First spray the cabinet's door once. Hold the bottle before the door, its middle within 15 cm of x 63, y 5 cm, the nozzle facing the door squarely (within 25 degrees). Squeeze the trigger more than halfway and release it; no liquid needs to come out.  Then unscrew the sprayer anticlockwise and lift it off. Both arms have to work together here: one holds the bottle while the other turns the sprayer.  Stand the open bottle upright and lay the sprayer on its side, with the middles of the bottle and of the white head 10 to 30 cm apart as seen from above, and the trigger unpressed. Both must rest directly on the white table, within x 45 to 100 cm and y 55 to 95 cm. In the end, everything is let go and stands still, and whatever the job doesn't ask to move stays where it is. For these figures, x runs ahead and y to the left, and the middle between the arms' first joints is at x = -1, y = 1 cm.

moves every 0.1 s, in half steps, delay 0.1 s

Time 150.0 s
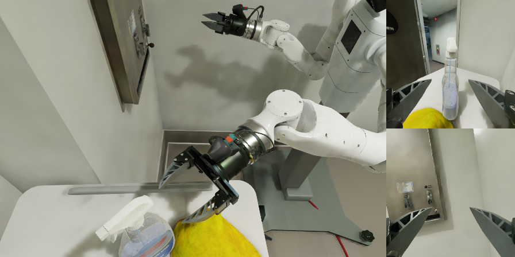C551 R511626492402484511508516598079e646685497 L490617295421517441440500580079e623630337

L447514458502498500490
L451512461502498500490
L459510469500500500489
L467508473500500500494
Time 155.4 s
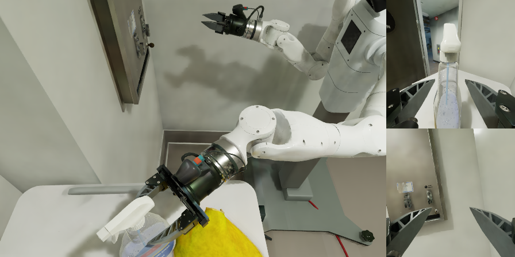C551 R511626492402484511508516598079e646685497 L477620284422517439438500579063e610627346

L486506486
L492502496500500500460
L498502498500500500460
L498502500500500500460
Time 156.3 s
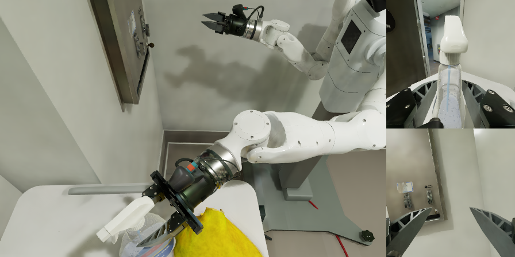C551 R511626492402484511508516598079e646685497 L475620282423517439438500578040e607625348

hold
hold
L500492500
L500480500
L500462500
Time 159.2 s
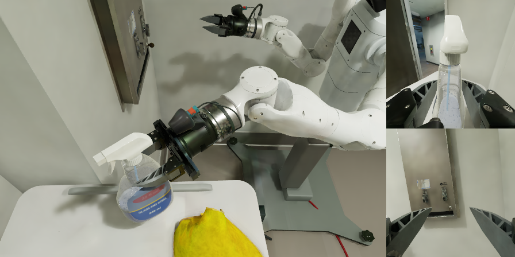C551 R510625480402486487485512598079e644684503 L473604307416517449448499585040e607624348

R495488454508472500500 L502496634500526502490
R495488454508472500500 L512504630500528500490
R493490454508470498500 L520506627500532500490
R493488456508470498500 L528512623498534498490
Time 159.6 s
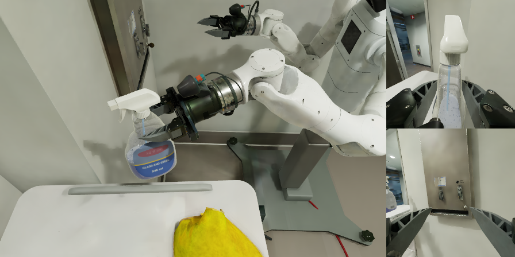C551 R509624469407489465464508593079e638682510 L474604333408517465464498593040e611628346

R493486456508472500500 L534518621498536498490
R493486456508472500500 L536526621498534500490
R493488454508470498500 L538530621498534500490
R493488456508472498500 L540538621500532498490
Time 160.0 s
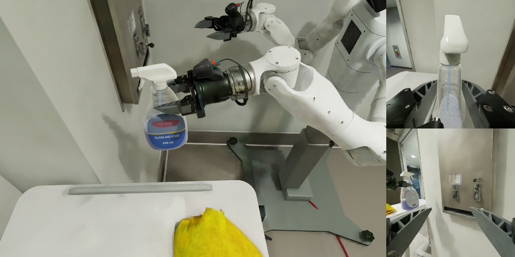C551 R509623459417493445445505583079e630677516 L480607358402517488488499599040e618631341

R493486456508472500500 L539540615500530500490
R493486454508470500500 L539546613500528500490
R491486456508470500500 L539552611500526498490
R491484458508472500500 L539556613498524498490
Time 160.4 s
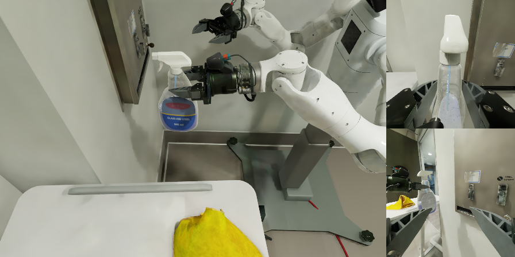C551 R508622448431497428428502569079e621670520 L488615381402516509509499600040e624634338

R493482456506472500500 L541560613498524498490
R493480456506472500500 L541562613500524498490
R491482456506472498500 L541562611500524498490
R491480462506474500500 L535556599500522498490
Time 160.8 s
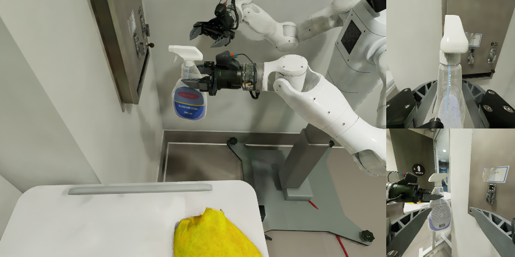C551 R508621438448502415415501552079e611661522 L496625403404516524525499597040e626637338

R491480466506478500500 L531548589500518498490
R493482476504486500500 L522534561500512500490
R495484482502490502500 L517526546500510500490
R498492490 L507514520
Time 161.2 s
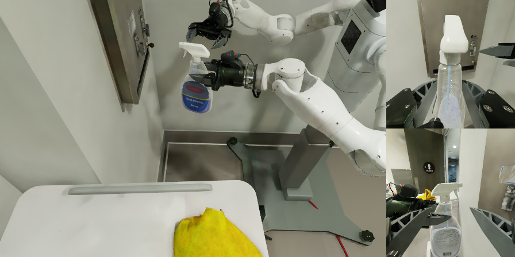C551 R507619432460506408408500540079e603652521 L501633418408516535535499594040e626640339

R498496496 L502506510
hold
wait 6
R496504486
R489508472500500502500
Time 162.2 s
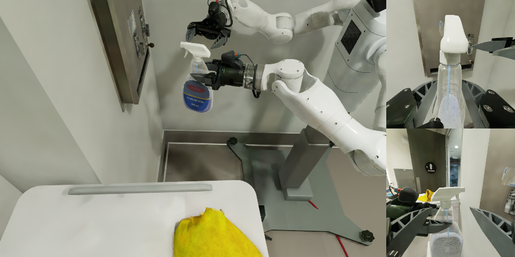C551 R507618431462506408408500538079e602651520 L502634420408517536537499593040e626640339

R485510452
R480508441498500504500
R482502444
R487500456
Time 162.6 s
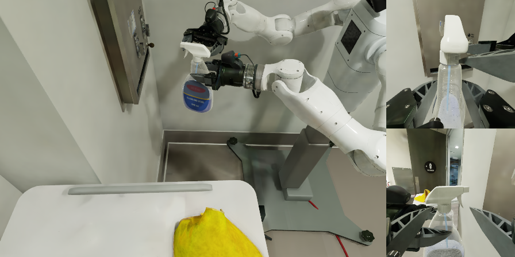C551 R503621422462505408408498538079e600650515 L502634420408517536537499593040e626640339

R489496472
R493498480
R496498490500500500484
R498498496500500500484
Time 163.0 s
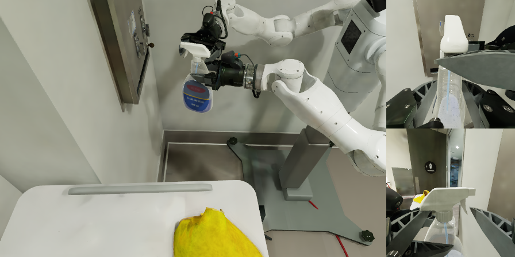C551 R501621417462504408408498538076e598649511 L502634420408517536537499593040e626640340

R500498500500500500490
hold
hold
hold
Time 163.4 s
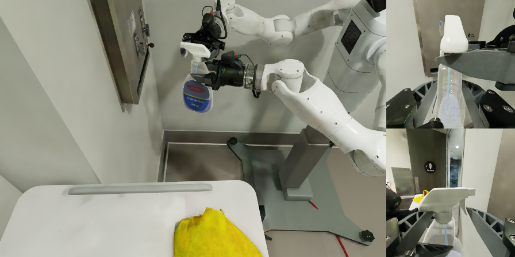C551 R501621417462505408408498538064e598649511 L502634420408517536537499593040e626640340

hold
R504500500500500500489
R506500498500500500489
R508502498500500500484
R510502498500500500489
R506502500500500498494
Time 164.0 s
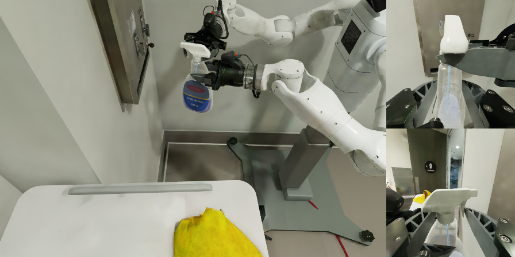C551 R502620416462505408408497538048e598649511 L502634420408517536537499593040e626640340

hold
hold
hold
R496504504500500500515
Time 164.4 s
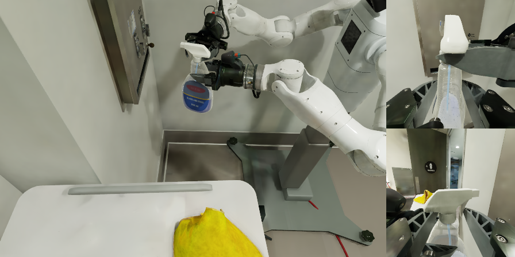C551 R503620416462505408408498538045e598650511 L502634420408517536537499593040e626640340

R492506504500500500515
R490506506500502500525
R490502504500502500517
R499500520500500500512
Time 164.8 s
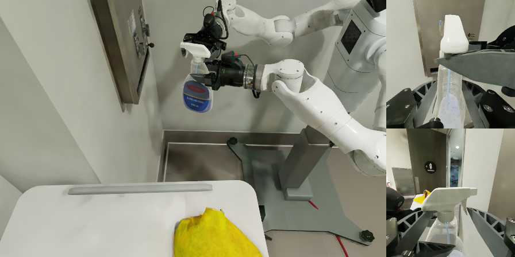C551 R502621417462504408408498538070e598650512 L502634420408517536537499593040e626640340

R509500536500500500505
R520500565502502502500
R530508583506500502500
R530534567524492509500 L506528498498504500490
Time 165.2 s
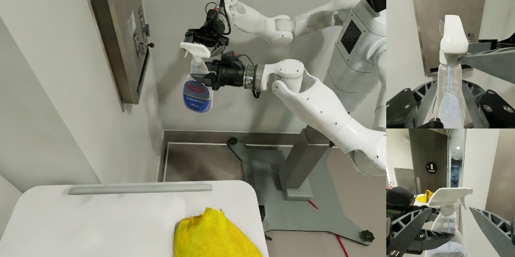C551 R506620424463504407407497537078e600650516 L502634420408517536537499593040e626640339

R527556543541486517500 L510554496494508502490
R519556519545482521495 L518606489488512500490
R512546510545482521495 L522638487486516500490
R512550500547482521493 L524658483486518498490
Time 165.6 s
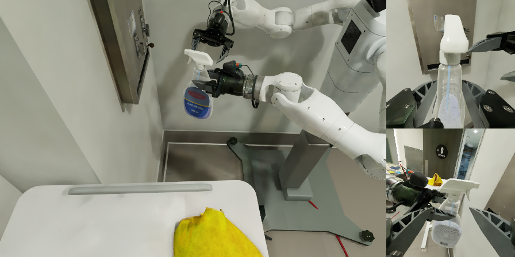C551 R513632430473526407405479522075e600645525 L504645420411515543544505590040e631640337

R512546498545480523500 L525658481486516500490
R512554498545480523495 L525654481486516500490
R514562494545480523500 L526656483486518498490
R518576487545478523500 L524652483486516500490
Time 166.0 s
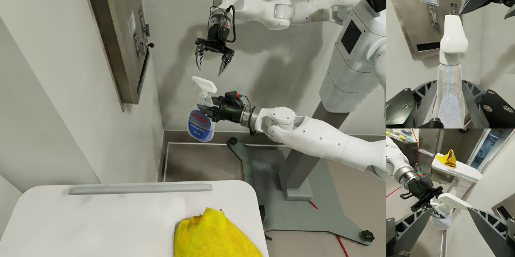C551 R516646429481552417407462498069e596636524 L509673418417517553555515582040e636642336

R518584485545478521500 L524650483486516502490
R519596481543480519500 L526652485486518500490
R521600477541480521500 L525652481486516500490
R521608475539480519500e491494478 L523648479486516500490
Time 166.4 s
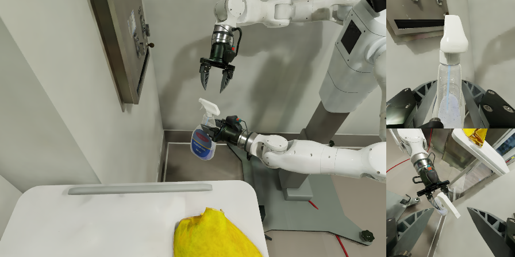C551 R520666427483574435416455471068e594633521 L514700416424520562565525572040e635649340

R521608475539480517500e489494472 L525648481486516500490
R517604479539480519495 L519630481488514502490
R519604473537480519495 L516612484490512502490
R521594473532482515500 L510578486492506500490
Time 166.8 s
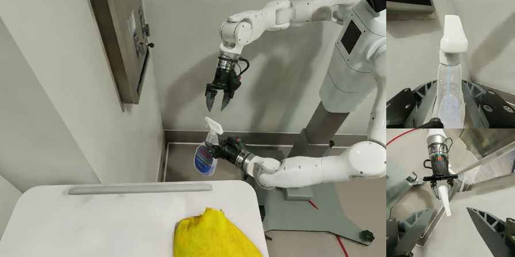C551 R524689424480587455427457447065e592633515 L519727414432524569573532561040e631658348

R519582475528484513500 L506556488494504500490
R512558484520488509500 L502526494
R510542486512492506500 L500510498
R502520492506496504500
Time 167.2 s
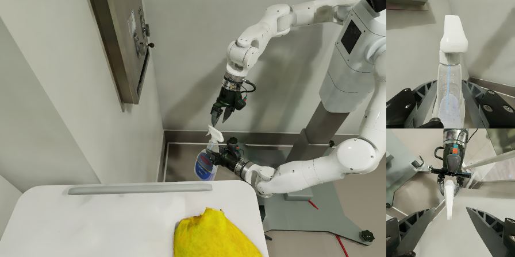C551 R528704421477592470436462433064e591635508 L520736413434526571574535557040e628663354

R500508496
hold
hold
hold
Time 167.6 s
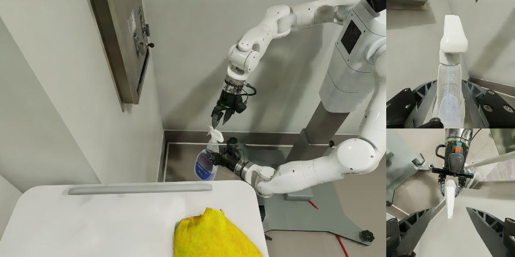C551 R528706420477593471437463432064e591635506 L520736412434526570574535557040e628663354

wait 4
R496514496500500500495
R494528492500500500495
R494548486500500500490
R493560482500500500492
R496554484502500498491
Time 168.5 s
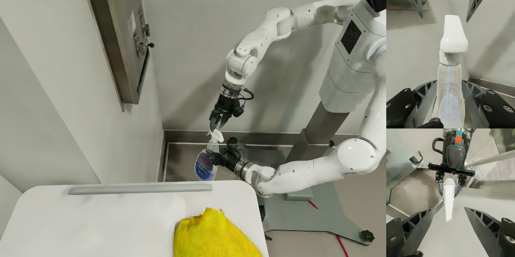C551 R525712419475592471438462432055e592637503 L520736412434526570574535557040e628662354

R500542486500500498495
R500526488500500498495
R502522494
R502512496500500500460
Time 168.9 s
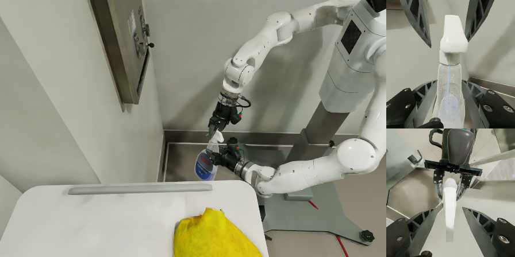C551 R524719417476593472437463432047e592639499 L520736412434526570574535557040e628662354

R504506498500500500460
R504504500500500498467
R500502500500500500481
R500502502500500500482
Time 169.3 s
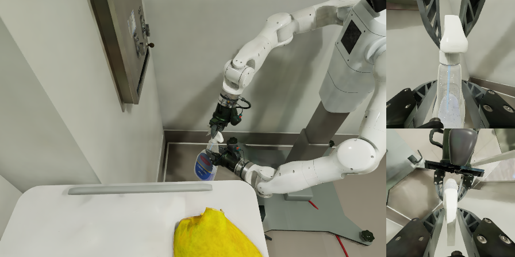C551 R524720416476593472438463431019e592639498 L519736412433526570574535558040e628662354

R500502502500500500482
R500500500504480506490
R498498498510458514490
R498496496519426523490
R498492496525406529490
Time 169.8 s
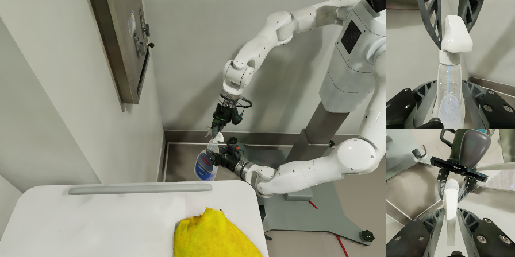C551 R524720416476593471458463417019e592638498 L520736412434526570574535557040e628662354

R496490496527400531490
R496490496527400533490 L498496500
R498490496527400533490 L496496498
R500490498527398533490
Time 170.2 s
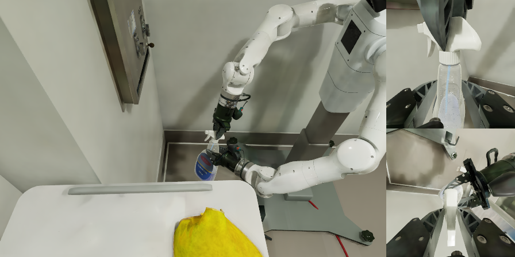C551 R525719414476593470533479408019e590630498 L520736412434526571575535557040e628662354

R500490498527398533490
R500490500527398533490
R502492502529396535490e495422464 L498496502
R502492504531392537490e501424458 L500494504
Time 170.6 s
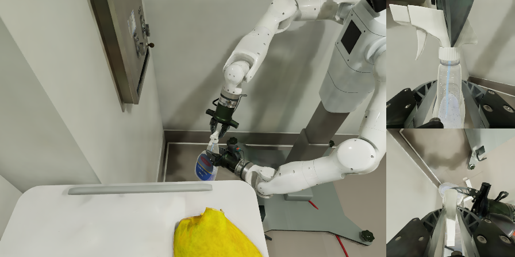C551 R526719413477592469588506453019e588620495 L520737412434527570574534557040e628662354

R502490506533394537490 L500492506
R502492504529398535490 L498494502
R502494504529398535490
R502496506529398535490
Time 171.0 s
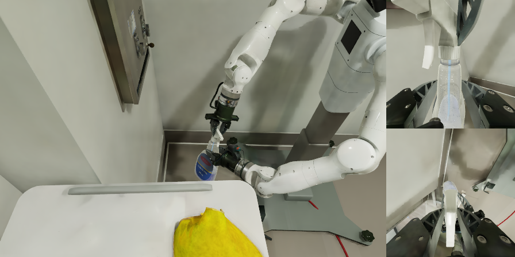C551 R527718414477593470590532530019e589609488 L520736412434526570574535557040e628662354

R504496506527398535490
R502498506527398533490
R500498504523416527490
R500496500519434523490 L500510494
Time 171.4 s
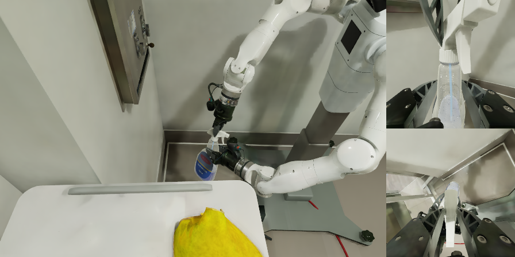C551 R528718416477593470536536586019e591603483 L520735413434524571574535557040e628662354

R502490500508466514490e502490500 L500510492
R504486500502490504490e498492512 L502508494
R504482502 L502508496
R504478504 L502506498
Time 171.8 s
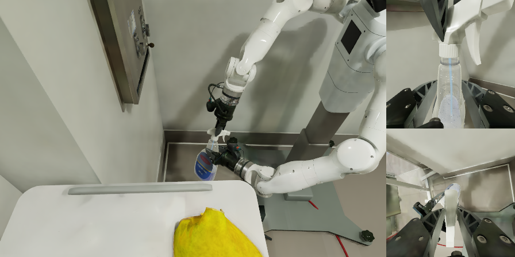C551 R528717416476593471514533593019e591601482 L519735413434525571574535557040e628662354

R502484504 L502506498
R498490502 L502504498
L502504498
hold
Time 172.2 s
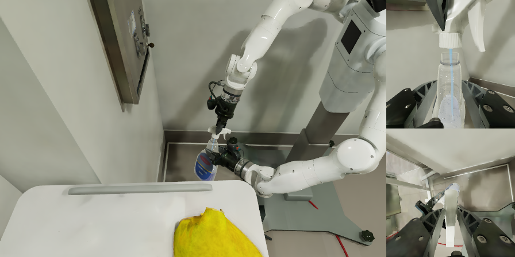C551 R529715417477593471513533594019e592599483 L519736412434525570574535557040e628662354

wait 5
R504476506
R510454514
R513414528
R517388538
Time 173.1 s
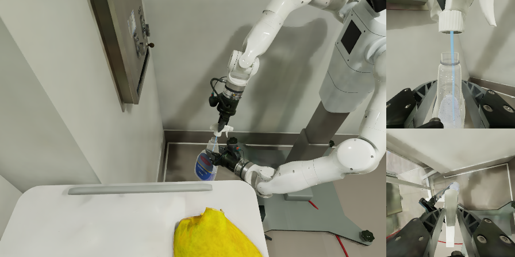C551 R532709418478593470514533593019e593593485 L519736412434526570574535557040e628662354

R515372540
R515370542
R517372542
R517372540
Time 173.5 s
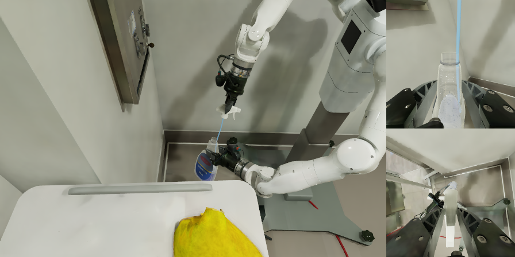C551 R537687425478593471514533594019e600576494 L520736412434526570574535557040e628662354

R515386534
R511400530
R509428524 L480488489502496500490
R504448516 L459476477504492498490
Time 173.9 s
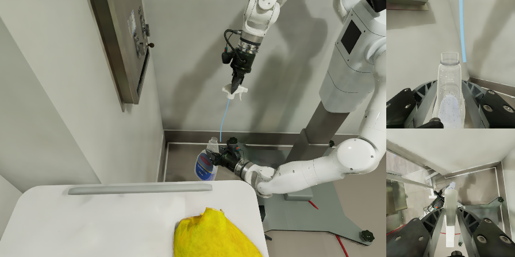C551 R541667431477593471514533593019e608565502 L519736412434526570574534557040e628662354

R504474508496516496490 L427442458506484498490
R500490502492532490490 L408416445510478500490
R500500502488550484490e494508512 L420386444512476502490
R500502502483566478490e492510514 L443374452510476502490
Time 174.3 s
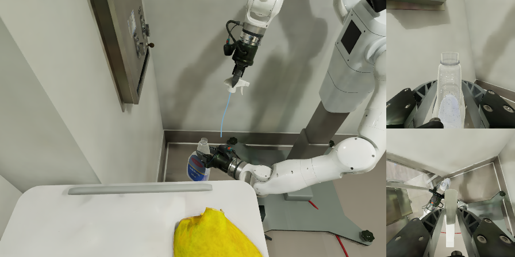C551 R541662432476592471531536588019e611562505 L507726404426524563568529568040e626659352

R504504502481572475490 L461364459510478502490
R502506502481572475490 L471362467510480500490
R502504500481570477490 L475360467510480500490
R502504502481570477490 L475358467510480502490
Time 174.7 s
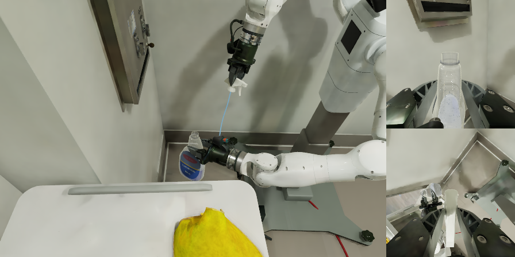C551 R541661432476593471576537554019e610563507 L499701394417522551555523580040e631649342

R504504500481572477490 L473356465510478502490
R502504500481572477490 L473356465510478502490
R502504500481570477490 L473354465510480502490
R502504502481572477490 L473354465508480502490
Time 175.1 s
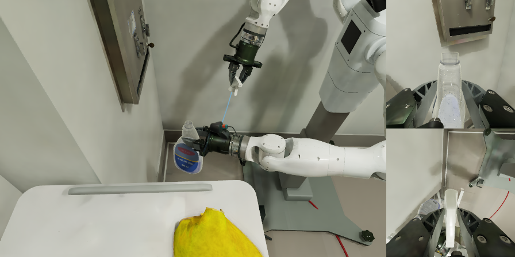C551 R541661432475592471596526502019e609565510 L494676386410520538542516589040e635640335

R502506502481572477490 L473352463508478504490
R502508502481572475490 L473350463508478504490
R502508504481572475490 L473352463508478502490
R502506502481572477490 L473348461508478504490
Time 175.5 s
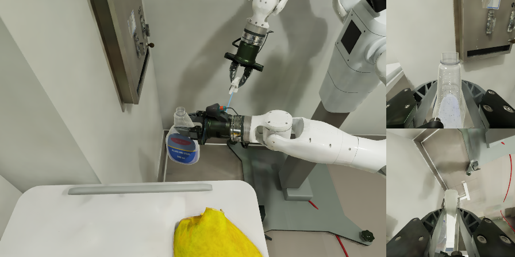C551 R542662432476593471586506449019e608567513 L488651377405519524527510596040e634634333

R500504504485558482490e519472473 L473348459510478504490
R498498500490546486490e521470469 L473352457510478504490
R492482490490522494490 L468360437508474504490
R489470480488502498490 L466370419508470504490
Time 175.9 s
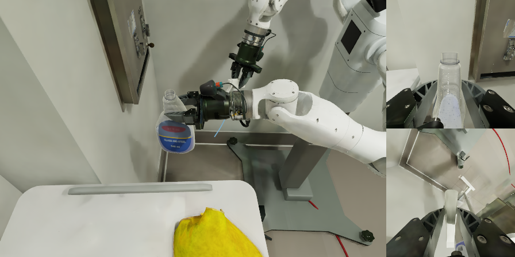C551 R542662432477593470560489421019e609565510 L483625368402519510511504599040e628631335

R481454471480494499490 L463396401506468504490
R477444461474492495490 L461416391504468504490
R473440459470494493490 L460446377502468502490
R473442459470494495490 L460462373502468502490
